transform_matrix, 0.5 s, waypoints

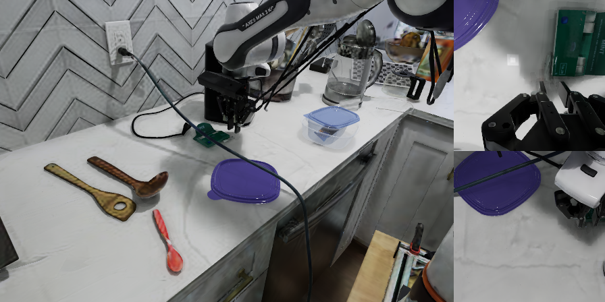R 607 -179 36, 0 -1 -100, 99 -13 0, 27. Camera 155 511 468, 48 -70 -53, -80 -59 6
matrix: 0.125 0.992 0.003 0.607 0.992 -0.125 -0.010 -0.179 -0.009 0.004 -1.000 0.036; gripper: 0.027

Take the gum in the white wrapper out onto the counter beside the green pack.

matrix: 0.124 0.992 0.002 0.600 0.992 -0.124 -0.007 -0.177 -0.006 0.003 -1.000 0.017; gripper: 0.026
